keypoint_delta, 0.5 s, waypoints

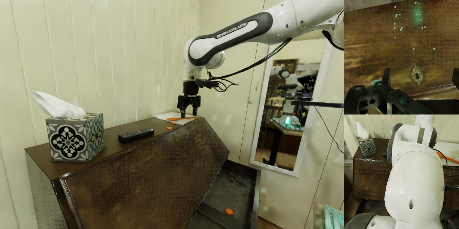R 91 154 658, 1 100 -4, -70 -2 -71, 88. Camera 634, 1 22 98, 100 -6 0

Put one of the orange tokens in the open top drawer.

R412507582483500517507502497
